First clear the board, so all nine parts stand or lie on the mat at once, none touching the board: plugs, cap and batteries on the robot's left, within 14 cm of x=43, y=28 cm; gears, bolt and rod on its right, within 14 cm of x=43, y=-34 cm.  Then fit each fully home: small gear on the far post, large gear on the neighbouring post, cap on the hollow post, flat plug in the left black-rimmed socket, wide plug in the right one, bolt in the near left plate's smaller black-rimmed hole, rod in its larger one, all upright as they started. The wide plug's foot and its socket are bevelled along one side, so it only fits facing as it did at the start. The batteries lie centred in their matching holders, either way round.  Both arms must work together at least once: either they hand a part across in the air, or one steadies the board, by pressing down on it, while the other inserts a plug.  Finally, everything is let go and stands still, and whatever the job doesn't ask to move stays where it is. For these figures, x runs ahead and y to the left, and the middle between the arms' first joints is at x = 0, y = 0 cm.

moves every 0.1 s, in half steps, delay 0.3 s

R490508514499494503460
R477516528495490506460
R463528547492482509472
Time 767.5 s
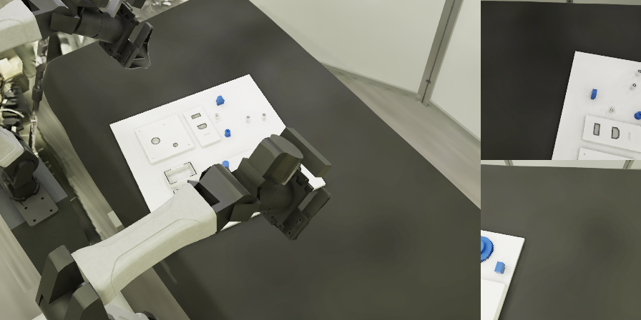C554 R522719382555570545562502421074 L444717478557567546561502421074

R453540559488478510494
R457548556485480513508
R456554554483480514500
R456554554483482512500
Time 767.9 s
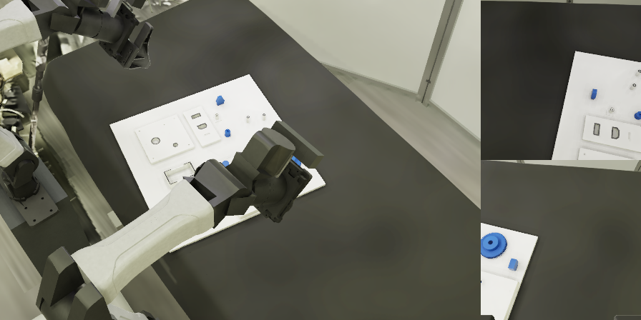C554 R518720387551570549568502426028 L444717478557567546561502421074

R452554555481480512500
R453554557481480512500
R453554557481482512500
R452554555480482510500
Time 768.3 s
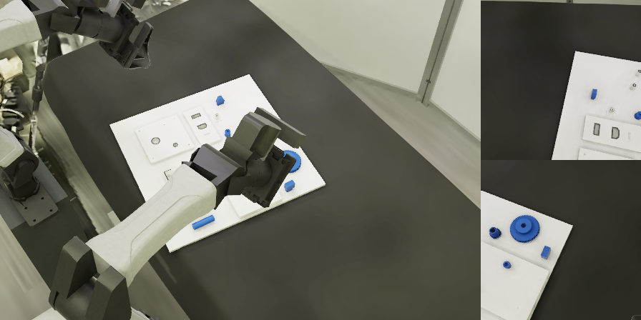C554 R510726397540576552577502437032 L444717478557567546561502421074

R450554555480480510500
R450556555480480509500
R450556554480480509500
R451560551477480507500
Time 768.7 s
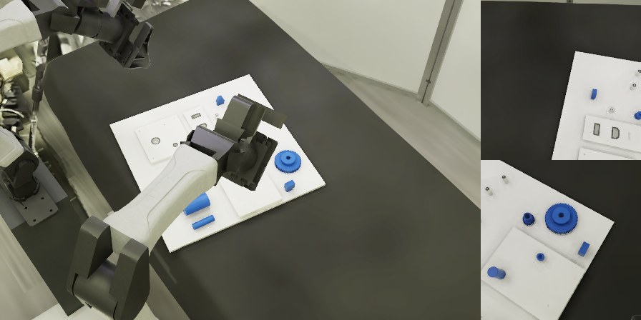C554 R502732408530581551585501448032 L444717478557567546561502421074

R453562550477480507500
R454564548478480505500
R469552529482486503500
R480556515484490503500
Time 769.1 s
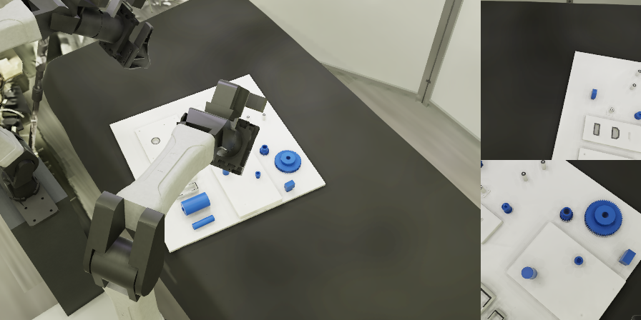C554 R494738418520585548591501459032 L444717478557567546561502421074

R489558506488494502500
R491562505488494502500
R488566502488494502500
R485570492484494503500
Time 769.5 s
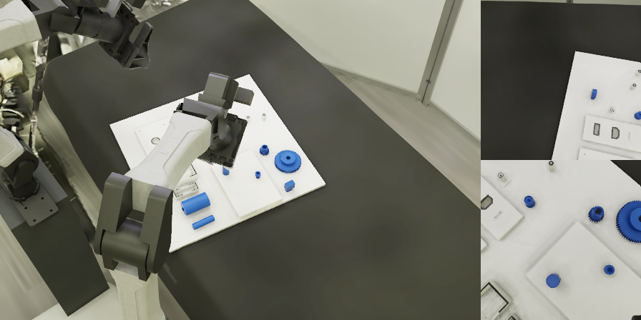C554 R489744424516588545594501465032 L444717478557567546561502421074

R485568486484496503500
R488568481482496503500
R489568478482498503500
R489570478484498503500
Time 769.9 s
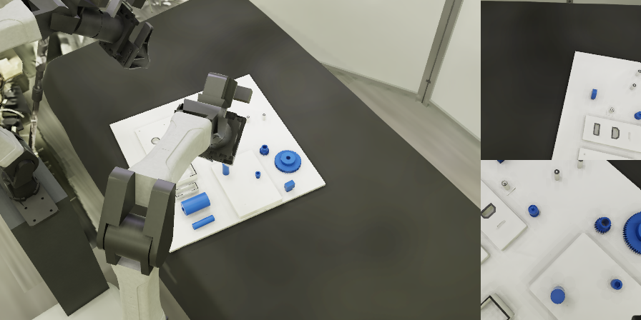C554 R489746427516587547594501467032 L444717478557567546561502421074

R488572476484498503500
R488570476482498503500
R490564476482498503500
R490558476482498503500
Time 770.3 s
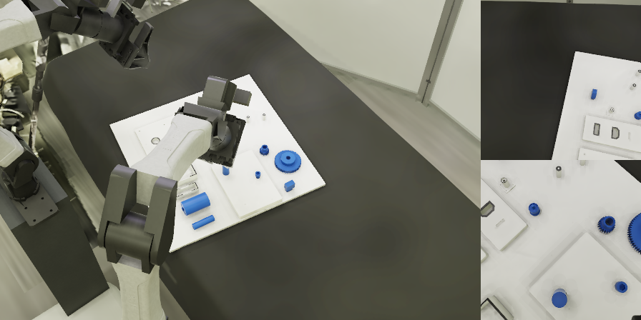C554 R488749428516587547595501467032 L444717478557567546561502421074

R490554476484498503500
R490552476484498503500
R490552476484498503500
R490550476484498503500
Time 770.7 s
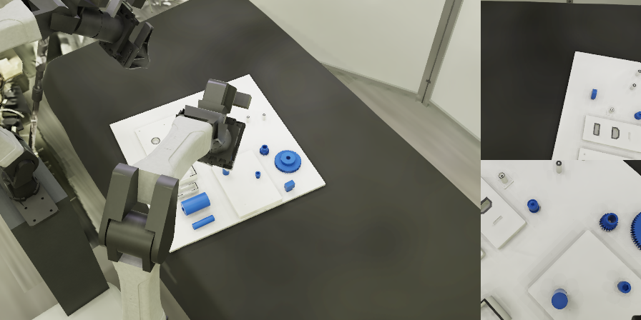C554 R488751428515587546595501467032 L444717478557567546561502421074

R491542480486498502500
R494524487492498500500
R498508494
hold
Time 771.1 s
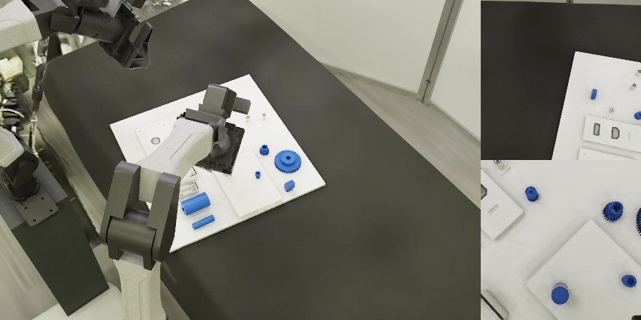C554 R488755426514589543595500468032 L444717478557567546561502421074

hold
hold
R506502513
R510504526
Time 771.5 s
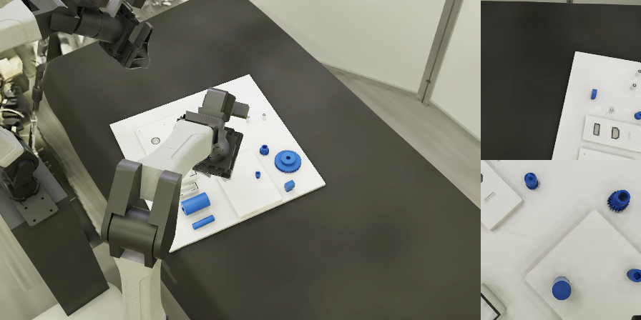C554 R487757425514590541595500469032 L444717478557567546561502421074

R518508545
R525498559
R526488561506502498500
R520482542506502498500
R516490531506502498500
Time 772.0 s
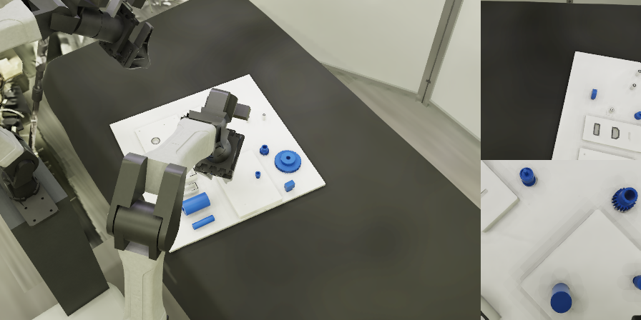C554 R488761427513592538595499469032 L444717478557567546561502421074

R514498523506502500500
R514502525506502500500
R515502527506502500500
R514496523506502500500
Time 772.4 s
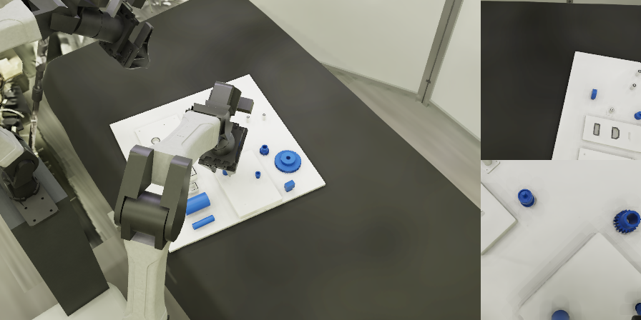C554 R489763432513592538595499469032 L444717478557567546561502421074

R512494524508502500500
R512494524510502499500
R510498520508502500500
R508504512
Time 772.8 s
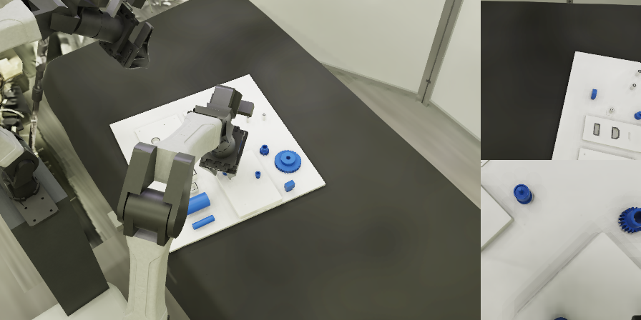C554 R490766432513592537595499469032 L444717478557567546561502421074

R507504508
R506504506
R506500505
R506500506
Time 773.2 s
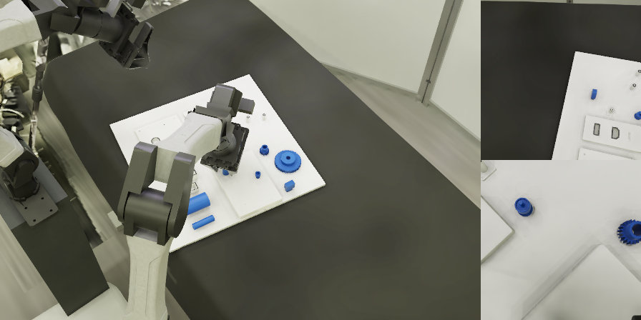C554 R490766435514591540595499469032 L444717478557567546561502421074

R506500506
R506500506
R504500505
R502500506
R504500505
R504500505
R502500506
R504500505
R504500505
R504500505
R504500505
R504500505
R504500505
R504500505
R504500505
R504500505
R504500505
R504500505
R504500505
R504500505
R504500505502502499467
R504500505502502499467
R505500503500502500482
R501500502501500502487
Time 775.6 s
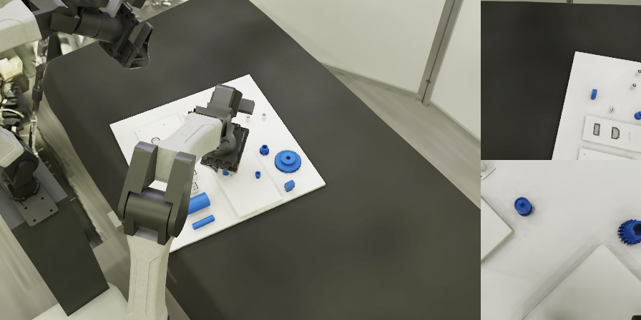C554 R490766435514591540595499469025 L444717478557567546561502421074

R501500502501500502487
R501500504501500502487
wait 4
R501496504 L504504492499508503500
R502490506498500501490 L508510485497514503500
R502486508496500501490 L514518471496528508500
R506482511 L520528458495538510500
R504476511 L527536445493548513500
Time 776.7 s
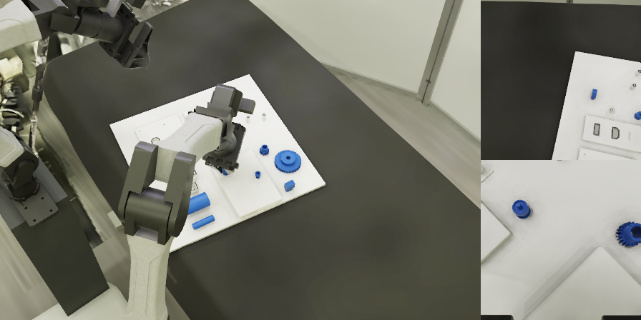C554 R491766435514591540595499468013 L444717478558567546561502421074

R503472510 L529544438492554515500
R503466510 L528550437491556518500
R503460510 L528552437491558519500
R505440509 L529550438493558519500
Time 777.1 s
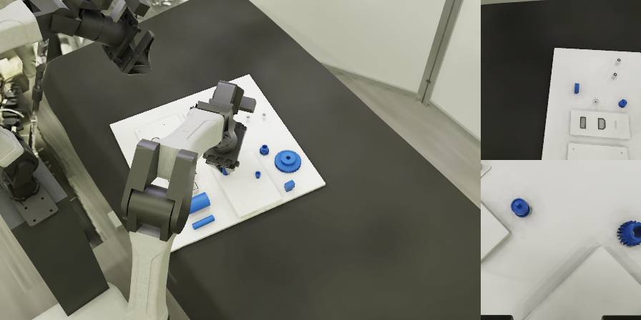C554 R491766435513592536595499469013 L447718473562569536547504412074

R506420506506502498490 L529546440495558516500
R522410491506508498490 L529536445496554514500
R538406473508514498490 L526530450497548511500
R546408465511518496490 L525522459499542509500
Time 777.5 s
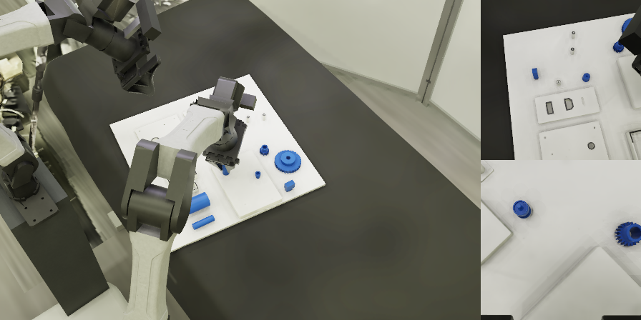C554 R491763435513593535595499469013 L451725464563576517522503402074

R554412458515520495490 L522522462499540509500
R556420451517524495490 L522522462499538509500
R557438436511526496490 L521526460499538511500
R536460447508518498490 L516520470498528507500
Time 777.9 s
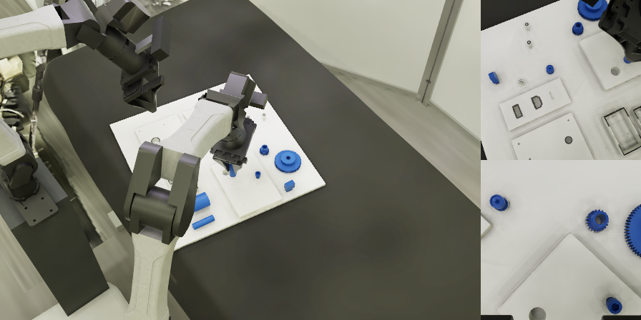C554 R496757430514594531593499463013 L454729457560580502499503400074

R533472446506518498490 L516520470500528506500
R536472441506520498490 L515520468500530508500
R547466431507524496490 L519524460499536511500
R538462448509520495490 L514522472499528509500
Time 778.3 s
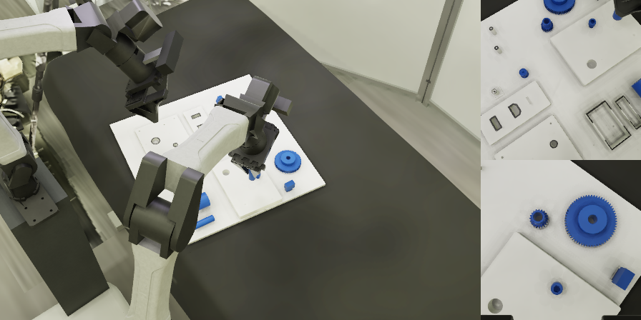C554 R506752423519593533588499453013 L456732453556582493483503401074

R534462449509518495490 L514520472500528506500
R537466444509520495490 L515522468500530508500
R547468431507524496490 L519524460501534510500
R536468447507520496490 L514522471500526508500
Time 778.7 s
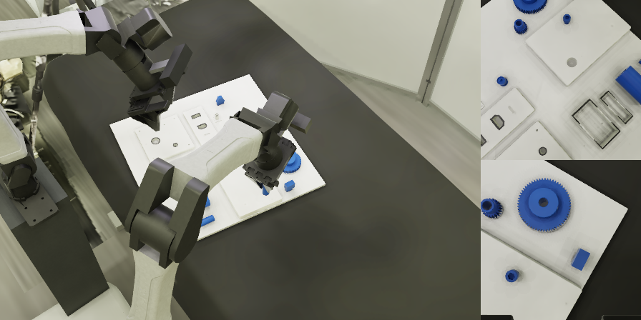C554 R513753414522593530583499444013 L458734448552584486470503405074

R534466449508518493490 L512522473500526508500
R535468445508520493490 L514522471500530508500
R546468433506522494490 L518526463503536510500
R534468447507518496490 L512524471500528508500
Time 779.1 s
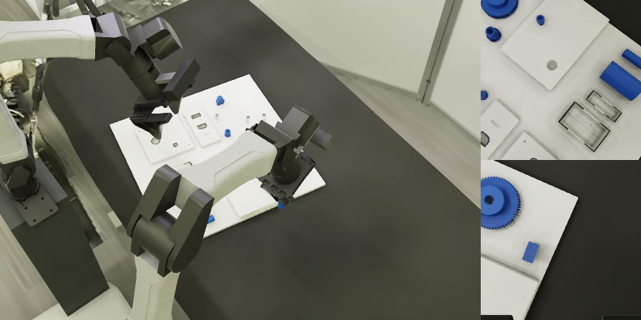C554 R521752406525593528576499435013 L460736444546586481457503410074

R532468450506518494490 L512522471502526508500
R535468445506518494490 L514522471502528508500
R546468433506522494490 L518526463503534510500
R534468447506516494490 L511524474502526508500
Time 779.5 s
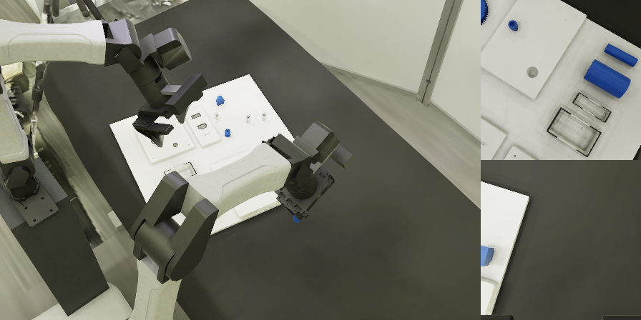C554 R529752398529592525568499427013 L462739440540588476445503417074

R532468450506516492490 L511524476502526508500
R536468449506516492490 L512524473504528507500
R546468439504520492490 L514530466505534509500
R535468451504516492490 L509526474503526510500
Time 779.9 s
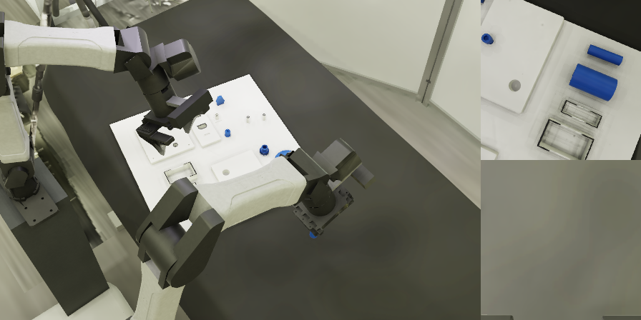C554 R536752389531592522559499419013 L464741435535590473434503425074

R538472454504514492490 L509526476505526509500
R546474454504516492490 L513524475506528506500
R559478442504520492490 L515528468509534508500
R558504446504518492490 L513546469509532510500
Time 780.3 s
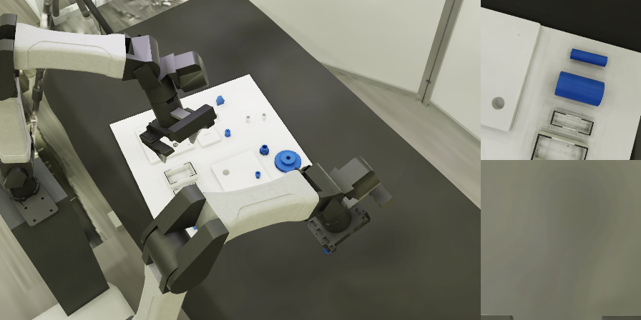C554 R543752380534592519550499414013 L466743431528591470424502435074

R546528458502514493490 L511558476509528508500
R529542472501508497490 L509564482509524508500
R505538477 L501554491507518508500
R492542482 L490554495506512511500
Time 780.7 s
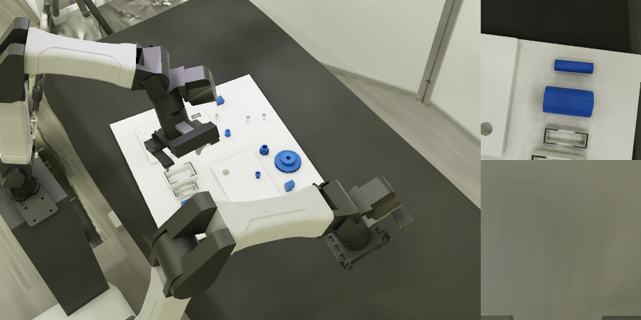C554 R552753371539591516540499408013 L469747426522592469415502447074

R491538490 L487552500503506510500
R489536493 L483554499502504512500
R486534494 L479554498502504514500
R485530492 L479552498502502512500
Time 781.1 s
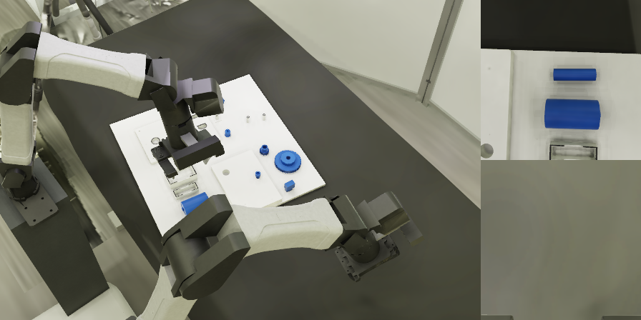C554 R556759369541590515537499407013 L472750424521593469411505454074

R487524493 L480550498502502512500
R487520493 L479544498502502512500
R487520493 L479538498502502512500
R487522493 L479536498502502514500
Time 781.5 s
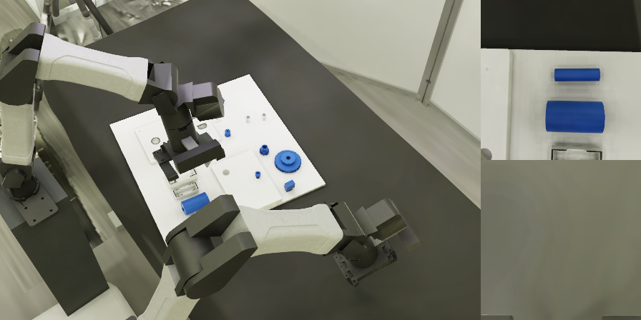C554 R556764369540590515537499407013 L472753424522593469411506455074

R487518493 L480536498502502512500
R486512494 L480534498502502512500
R487506493 L480534498502502512500
R490502495 L483530499501502510500
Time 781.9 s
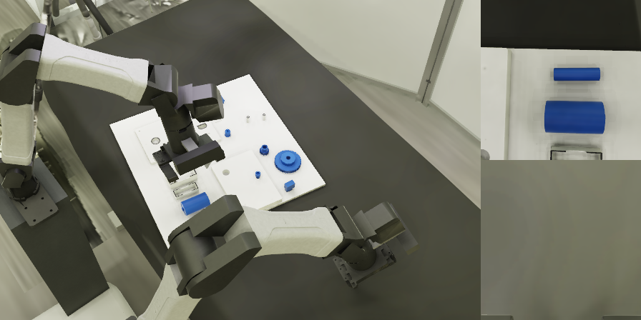C554 R556767369540590515537499407013 L472754424521593469411506455074

R490504495 L489518499500502508500
R490502495 L496506499
R490502495
R492498496
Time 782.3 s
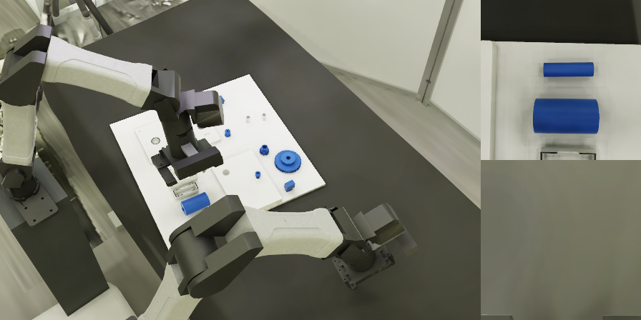C554 R556767369540590515537499407013 L470758424517594469411502455074

R492498496
R494498495
R495498497
R495498497 L503498501
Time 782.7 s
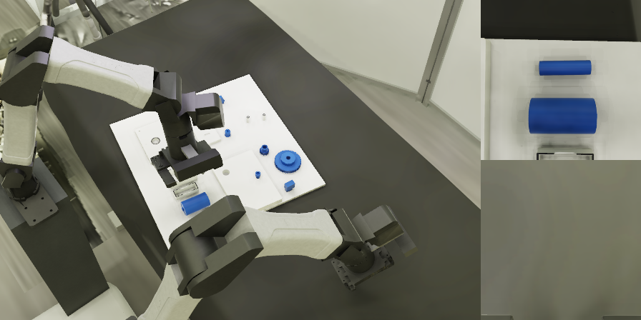C554 R555768368540591515538499407013 L469759424516594469410500456074

R495498497 L504498501
R495498497 L502498499
L503498501
L503498501
L504498499
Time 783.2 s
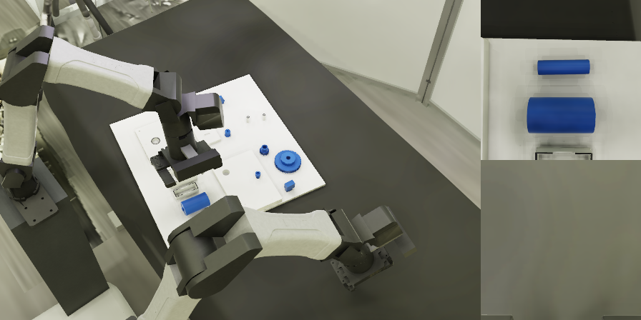C554 R555768368540591516538500407013 L469759424515594469410500456074

L508498485
L514498471
L523502453
L528502449
L527502454499494496500
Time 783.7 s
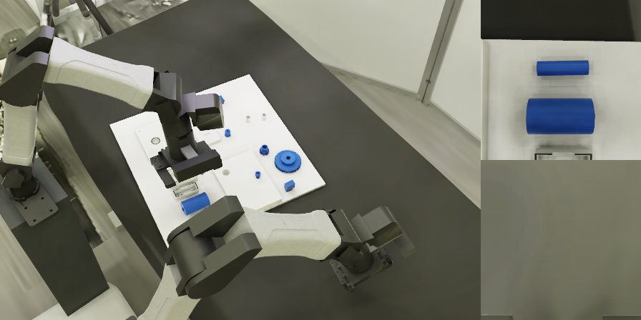C554 R554768368539591516538500407013 L469759423515594469410500457074

L521498473501492496500
L516506484501492497500
L515512489501492497500
L515518489499494498500
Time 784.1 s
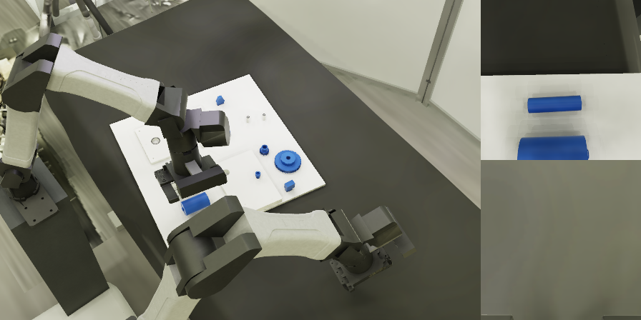C554 R554768368539591515538500407013 L472760415514594469409500459074

L509518489
L505514494
L501516496
L497520499
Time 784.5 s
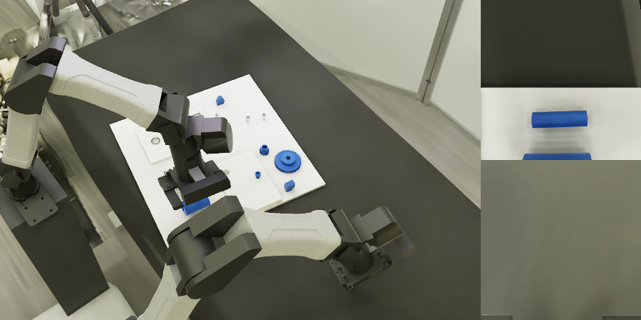C554 R554768368539591515538500407013 L474762413516594469410502457074

L496524499
L491526499501496504500
L485526500500496506500
L485522500500496508500
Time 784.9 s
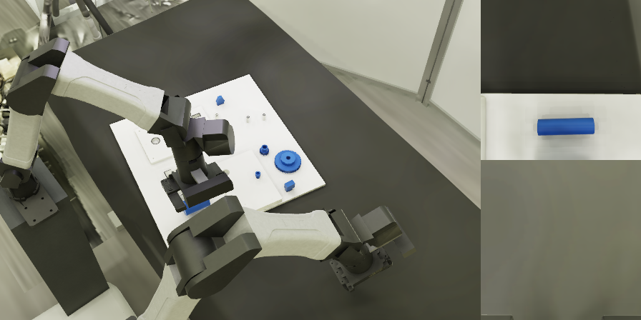C554 R554768368539591515538500407013 L476763412518593469410503457074

L485520500500496506500
L485520500500496506500
L485520500500496506500
L485520500500496506500
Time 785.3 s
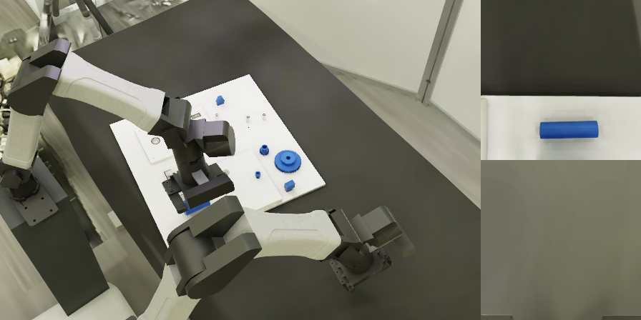C554 R554768368539591515538500407013 L476763412519593469410504457074

L485520500500498506500
L487514500502500506500
hold
L504492499
L504492501
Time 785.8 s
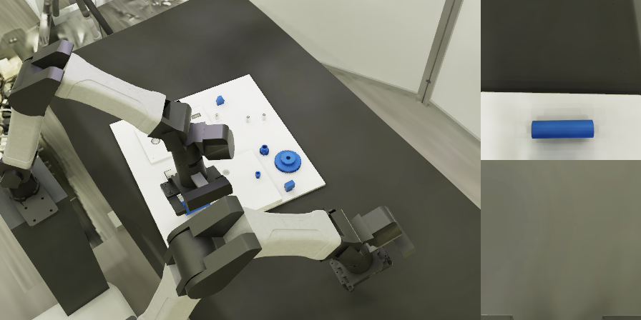C554 R554768368539591515538500407013 L474766412516594469410501456074

L504492501
L504492501
L504492499
L504492501
L504492499
L504492499
L504492499
L504492499
L504492499
L504494499
L504492501
L504494501
L504494501
L504494501
L504494501
L504494501
L504494501
L503496501
L500496500499500498460
L500498500500500500460
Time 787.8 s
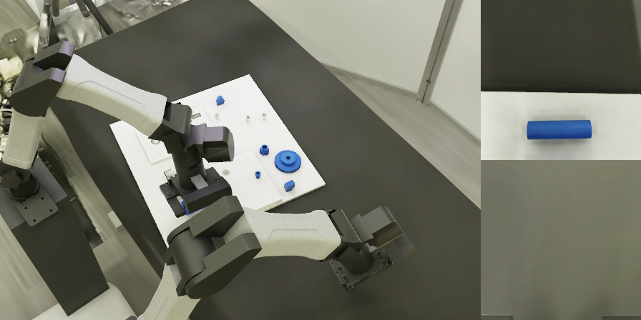C554 R554768368539591515538500407013 L474767412516594470410501456074

L500500500500500500460
L500502500500500500460
L498502501500500500460
L498502501500500500460
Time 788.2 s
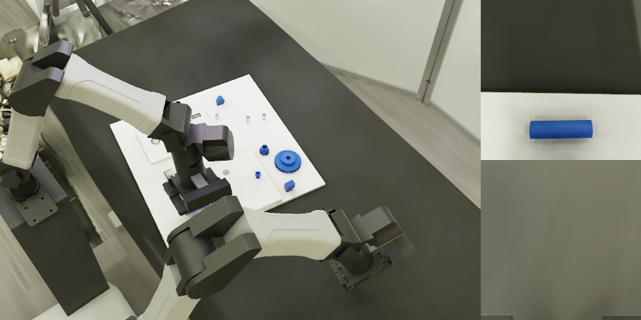C554 R554768368539591515538500407013 L474766412516594470410501456057

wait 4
R502498499499502498519 L500494500
R503498501499502498519 L502488499499500496490
R503492501501502497517 L504478501498500492490
R503490503 L506468500499500490490
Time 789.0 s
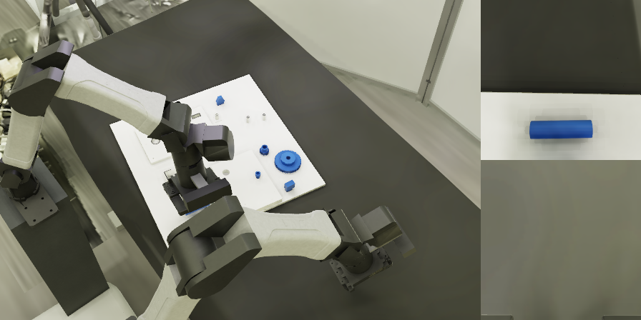C554 R554768368539591515538500407013 L474766412516594470410501456057

R505482503503502495500 L502452499498500494490
R505476503504500492500 L498442501
R506472505504500492500 L496440526500492500490
R505474503504502492500 L501438550499484496490
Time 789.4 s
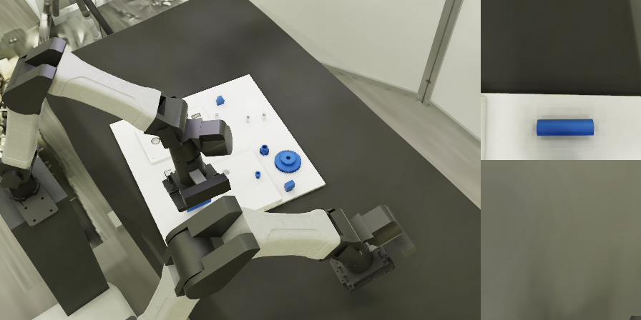C554 R554767368540590516538500407032 L475762412520593470410505456057

R505482503503502495500 L496448562499480496490
R496478499 L494468575499476498490
R489472497 L489486579500474500490
R484464495 L485496585499474503490
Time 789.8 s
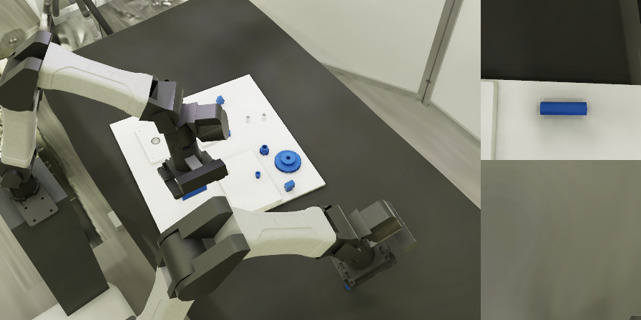C554 R555762368544588517538500407032 L473753416521593470412504452057

R491472497 L482502564499480503490
R487466504501498497500 L476506562499480504490
R480460509 L470510566498478507490
R476448512500496500500 L468514577498474507490
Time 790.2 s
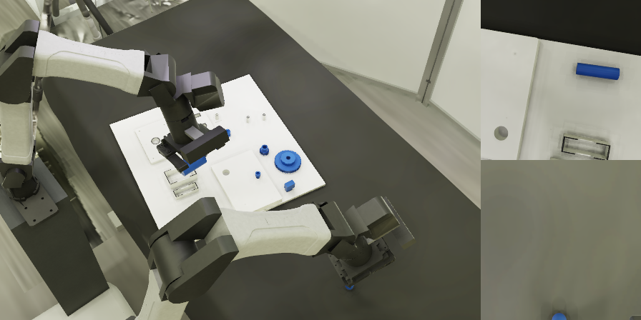C554 R553757368544588518538500407032 L473749429527593474420507441057

R490452514 L469516562499480509490
R488462542504488492500 L469516560497480509490
R477474562504482492500 L468516565496478508490
R463482575501478497500 L468516577496476508490
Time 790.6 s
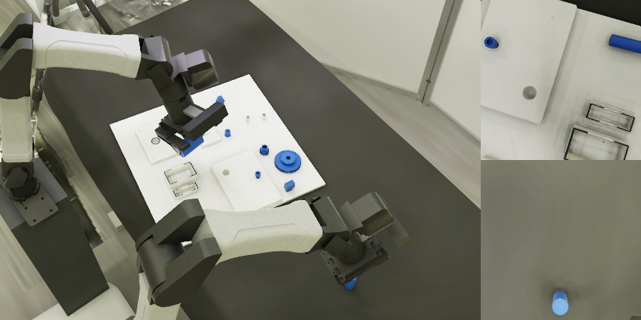C554 R548752366542589517538500408032 L471748441531592478428508431057

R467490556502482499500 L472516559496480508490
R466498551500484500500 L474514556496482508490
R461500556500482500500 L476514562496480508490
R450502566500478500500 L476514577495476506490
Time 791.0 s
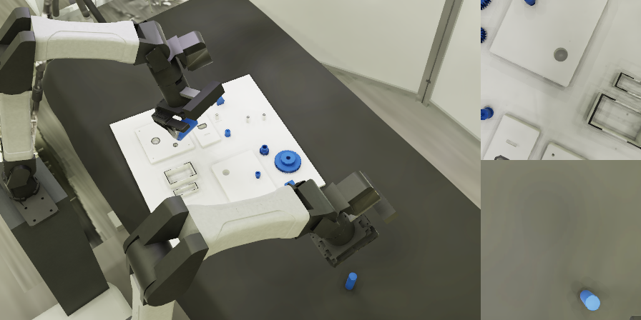C554 R544748375542588522547500412032 L467748453533593482438507422057

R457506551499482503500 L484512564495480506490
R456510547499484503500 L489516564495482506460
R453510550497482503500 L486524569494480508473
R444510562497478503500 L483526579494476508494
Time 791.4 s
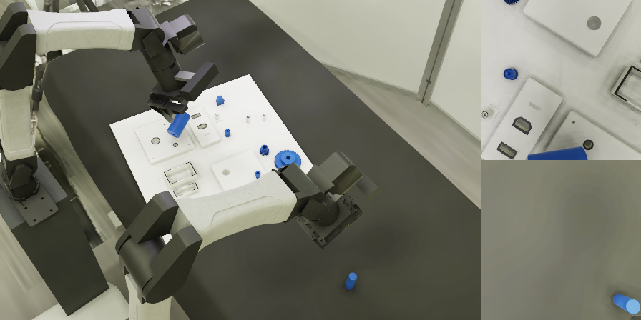C554 R538747384540587527556500417032 L463747464534593486448506415039

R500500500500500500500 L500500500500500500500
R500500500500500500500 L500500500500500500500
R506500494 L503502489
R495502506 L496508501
